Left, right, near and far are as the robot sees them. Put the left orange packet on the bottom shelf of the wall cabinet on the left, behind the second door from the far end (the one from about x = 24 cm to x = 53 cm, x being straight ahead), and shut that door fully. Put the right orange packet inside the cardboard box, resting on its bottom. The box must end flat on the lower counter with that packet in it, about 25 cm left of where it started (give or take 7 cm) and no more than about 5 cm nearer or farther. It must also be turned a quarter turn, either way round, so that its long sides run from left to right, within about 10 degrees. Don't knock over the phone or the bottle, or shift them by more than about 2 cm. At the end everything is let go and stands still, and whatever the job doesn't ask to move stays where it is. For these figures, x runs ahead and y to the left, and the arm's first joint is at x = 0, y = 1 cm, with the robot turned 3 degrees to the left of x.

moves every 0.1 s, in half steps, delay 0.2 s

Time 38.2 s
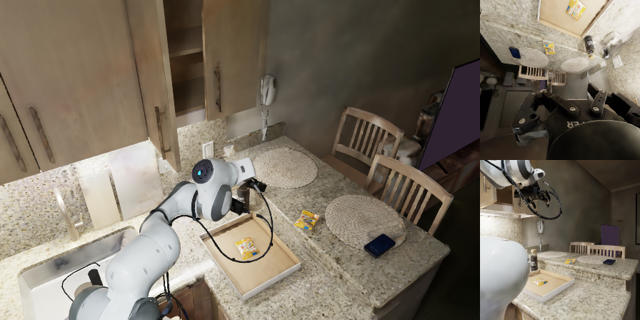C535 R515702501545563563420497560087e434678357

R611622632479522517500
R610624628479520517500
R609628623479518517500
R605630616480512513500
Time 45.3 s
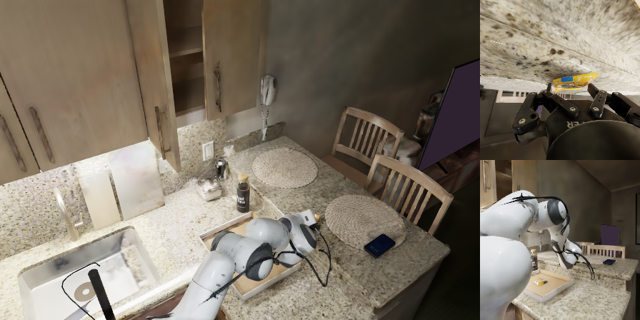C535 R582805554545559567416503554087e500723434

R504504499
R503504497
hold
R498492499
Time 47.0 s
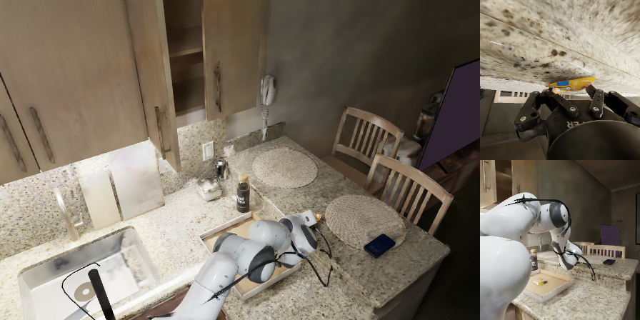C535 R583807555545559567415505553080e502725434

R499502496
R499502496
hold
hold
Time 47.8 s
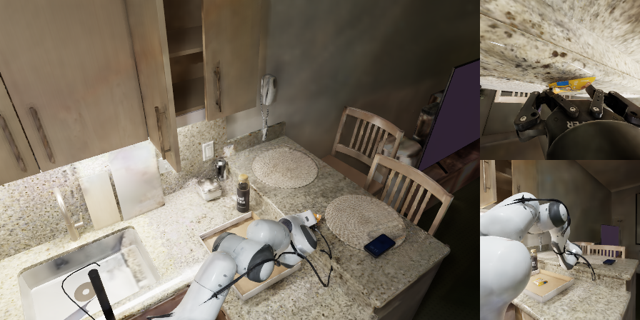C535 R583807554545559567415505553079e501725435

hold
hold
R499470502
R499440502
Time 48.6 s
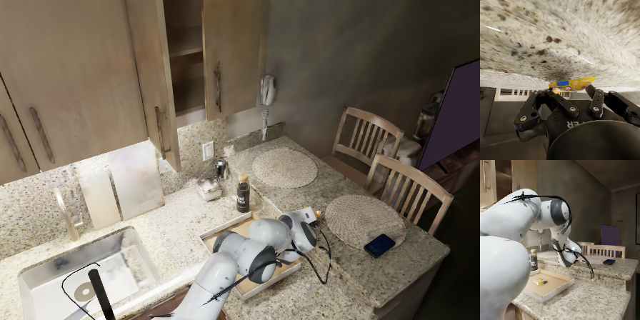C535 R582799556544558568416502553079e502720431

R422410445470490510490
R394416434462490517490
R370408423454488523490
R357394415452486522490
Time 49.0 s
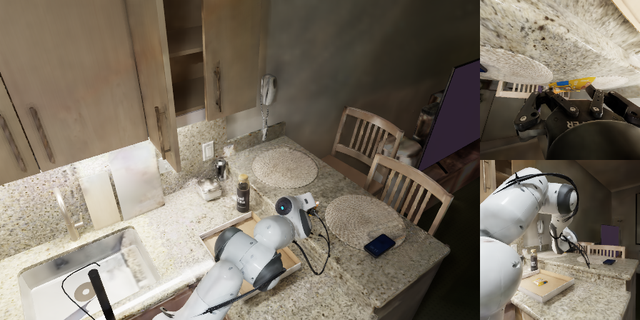C535 R576782553540565564415501553079e504706418

R354386410453484520490
R360384414458482516490
R366382420463482513490
R373376432473480509490
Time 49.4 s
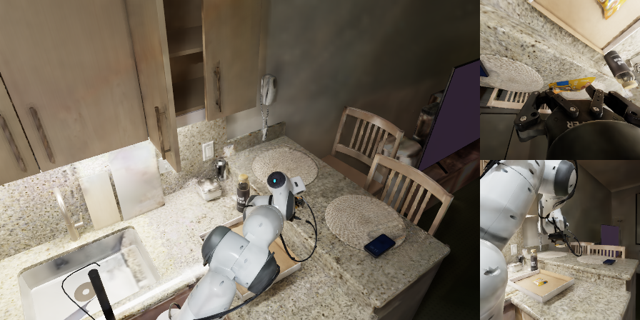C535 R554767545526582552412498547079e496692405

R378370444478480504490
R387368457487478501490
R393366467492478498490
R414382474497480495490
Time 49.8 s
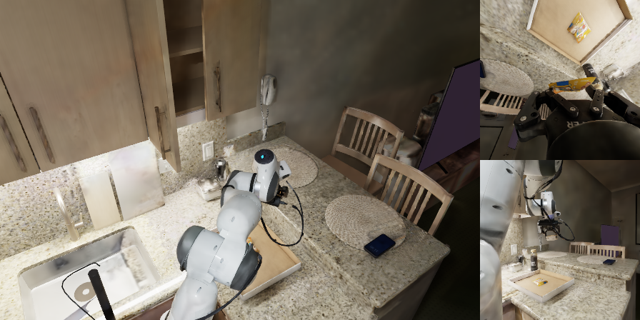C535 R532749539516589543408497539079e482682399

R431396479500482494490
R433396488504480493490
R428390497510478494490
R413374507518472495490
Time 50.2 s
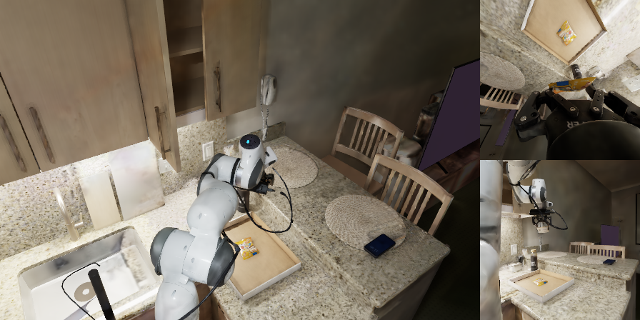C535 R517733537512588545405497531079e467677395

R400360516524468496490
R392350524532462498490
R388348531537458500490
R387354542545452504490
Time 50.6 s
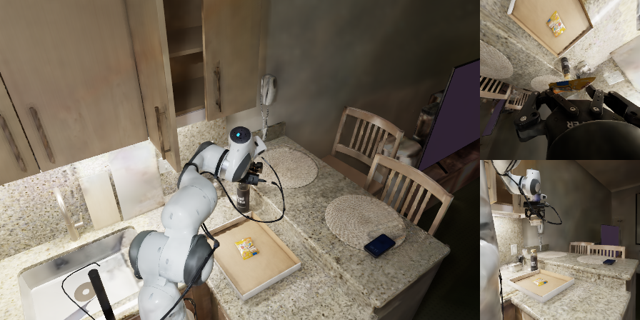C535 R503718540505583556402494519079e455675393

R391362551550450505490
R401372558556450509490
R408382564558448510490
R413388567559448512490
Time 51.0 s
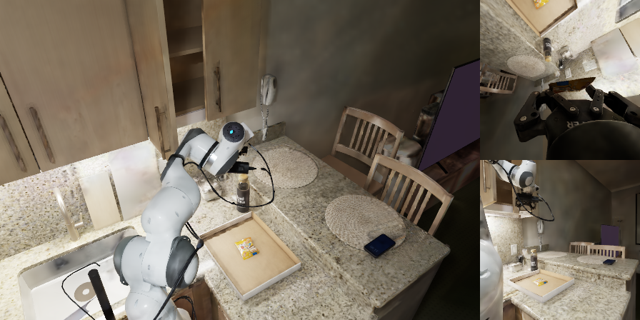C535 R485698546489568572401489496079e447675390

R414388572561448513490
R415386576562448515490
R416384579564448515490
R418380581564448515490
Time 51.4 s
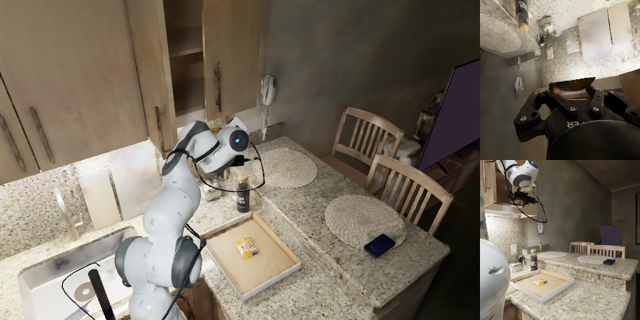C535 R470685553467545583406487469079e450675390

R418374581566448518490
R427380576560454516490
R438386568555458517490
R468408547542470514490
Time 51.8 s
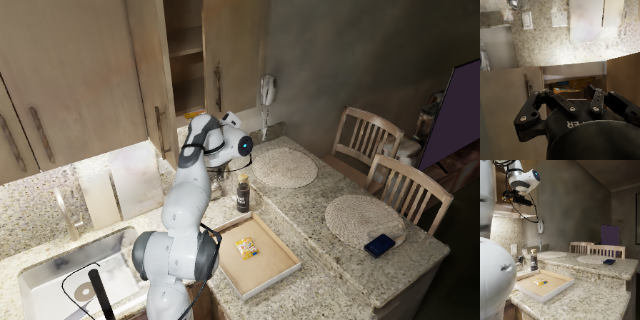C535 R456673562445520581416493446079e460676396

R492424531530480510490
R506438516521488508490
R508444508517492505490
R503448503514492504490
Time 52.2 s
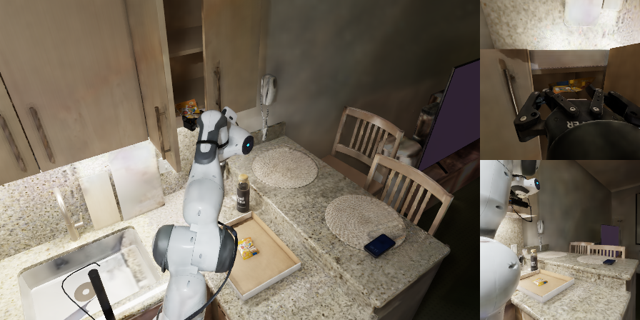C535 R449667568435506576424497435079e469680404

R502452501514494504490
R504462501510494503490
R506476502508496502490
R506488502
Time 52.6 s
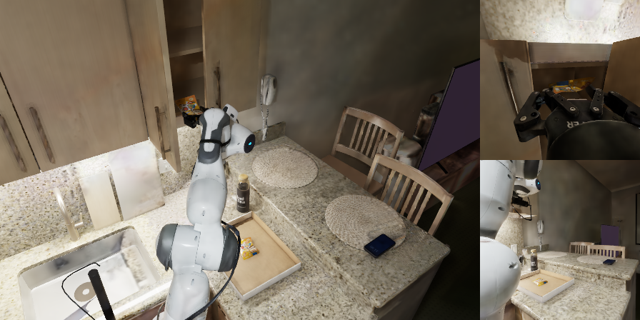C535 R449663569434502575425499434079e471681406

R502496501
hold
R497502497
R497502497
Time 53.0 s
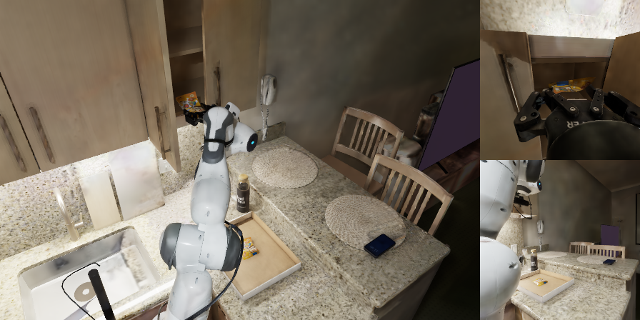C535 R450660569432499574426500432079e473682407

R499502498
R501504498
R501504498
R501504498
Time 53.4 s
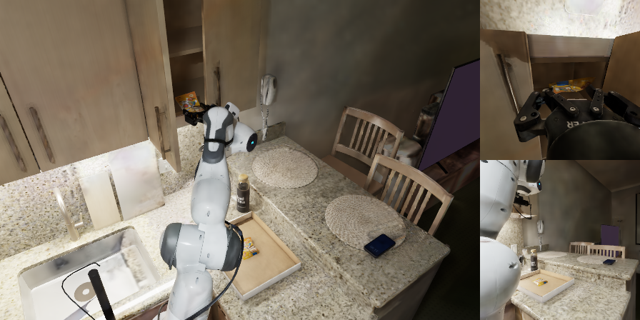C535 R450660569432499573427500432079e473682408

R501504498
R501504498
R489504518
R475504537
R461504558
R454500579
R455500589
R459500597500502508490
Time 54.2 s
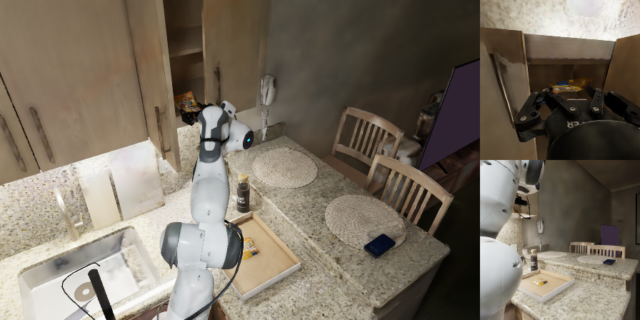C535 R445661572432502573427502432079e473684411

R465500596500502508490
R468498595500502508490
R472496588502502509490
R475496582502504509490
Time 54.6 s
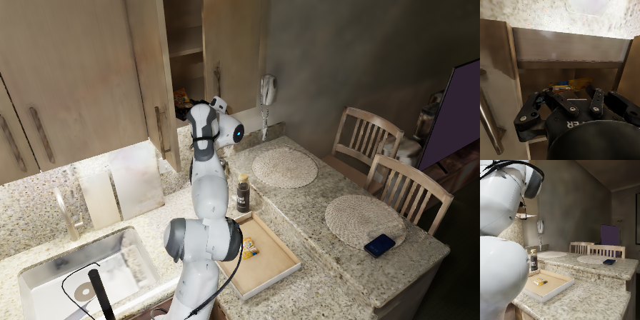C535 R437662582432503573427502432079e472690421

R479498575502504509490
R481502569502504509490
R487508556502504509490
R493514542502502509490
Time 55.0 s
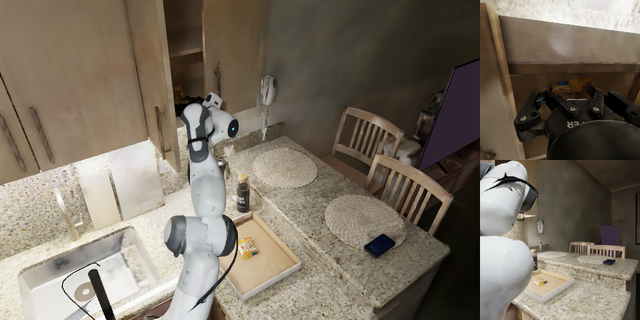C535 R432662591432503573427502432079e469699432

R500512531500502506490
R506508522
R503502518
R501502513
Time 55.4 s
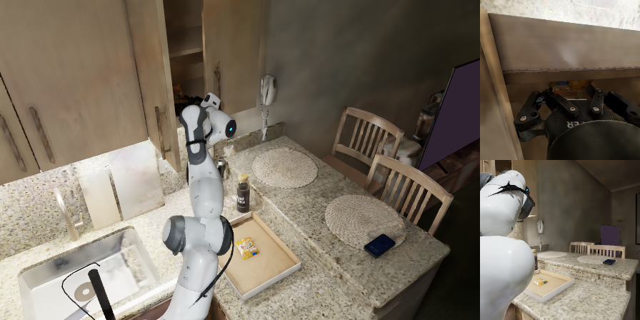C535 R431664595432501573427501432079e466705438

R497504512
R496508514
R497508512
R497506510
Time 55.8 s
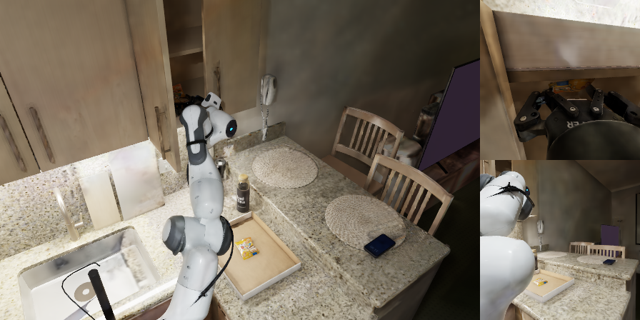C535 R431663596432501574426501432079e466706439

R501502504
hold
hold
hold
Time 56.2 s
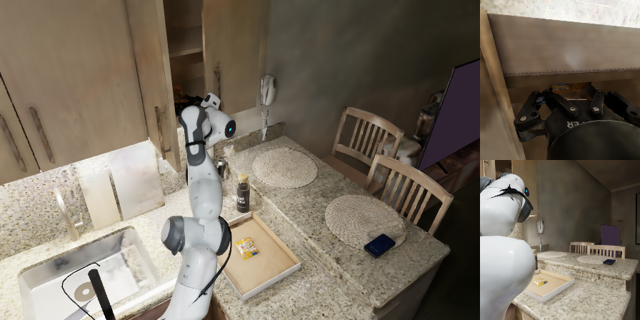C535 R431664597432500574426500432079e465708440

R501500498500500500514
R501500498500500500508
R501500498500500500508
hold
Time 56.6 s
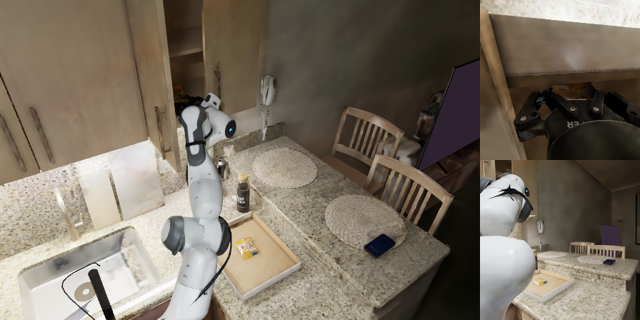C535 R431664597432500574426500432082e465708440

R504490493
R506480487
R512470478
R514464471
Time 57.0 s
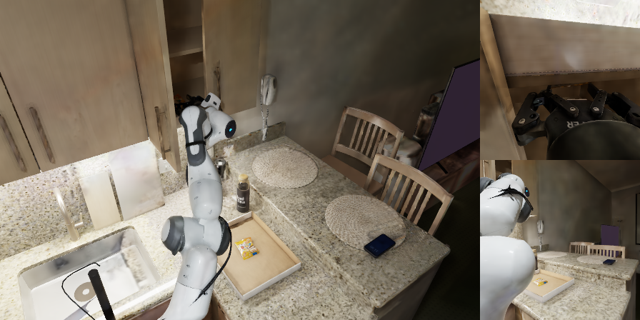C535 R431664597433500574426500433087e465708440

R522470456
R526480443
R530494429
R532506420497498495500
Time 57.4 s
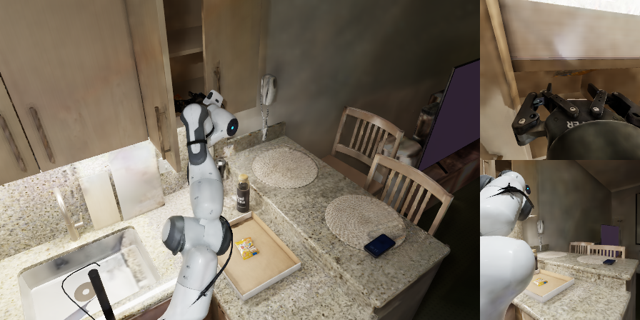C535 R434659595433498575425500433087e466705438

R537516402496498493500
R541526389494498490500
R539534388494498490500
R535542395493500488500
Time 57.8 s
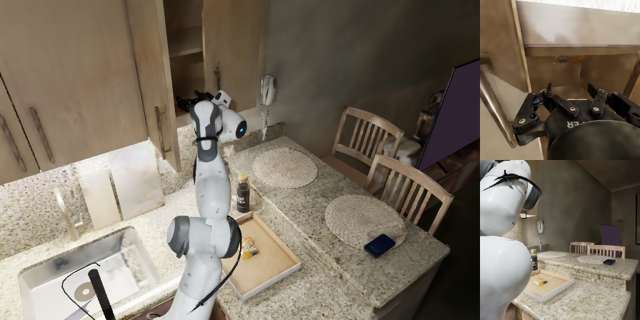C535 R442654586433495574426498433087e473695427

R514546425493502488500
R497546451492502490500
R483542472494502492500
R480536482496500493500
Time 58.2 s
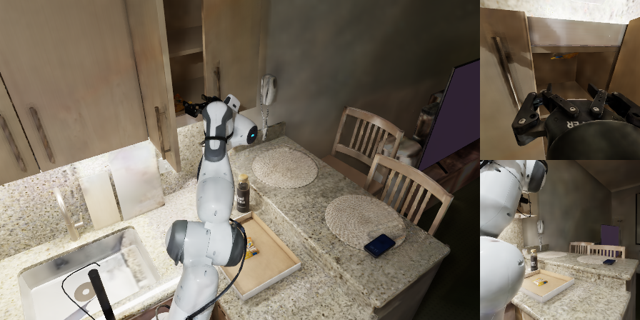C535 R450653574432496574426499432087e475686414

R485530486
R491524487
R493518488
R494512490
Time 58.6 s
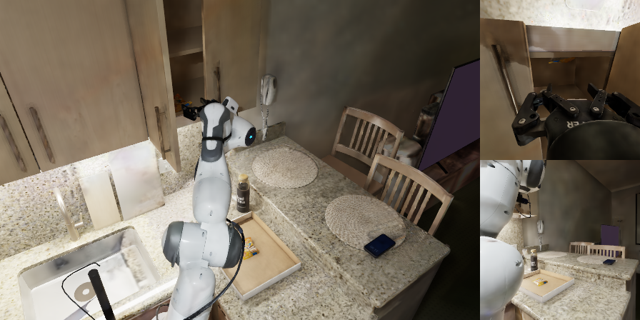C535 R449656572433499574426499433087e473684411

R495506495
R497502497
hold
hold
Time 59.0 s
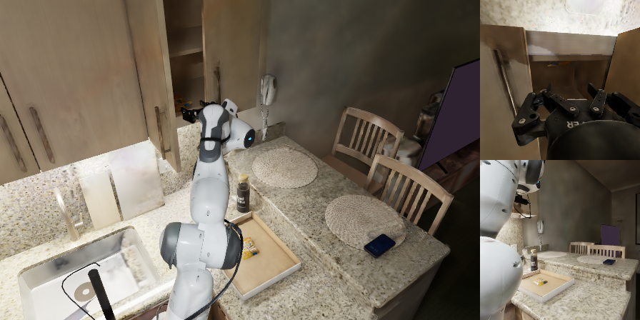C535 R448658571433501574426500433087e473683409

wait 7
R516496479500506500495
R532496457498514499495
R558498418493526496485
R575506386486538490489
